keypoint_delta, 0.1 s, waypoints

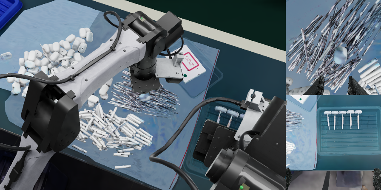R 166 578 157, 19 88 44, 92 -1 -38, 94. L 0 813 386, -2 100 -1, 16 -1 -99, 30. Camera 890, 0 91 41, 100 0 0

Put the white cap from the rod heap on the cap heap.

R500500500 L502514495505501497501501505
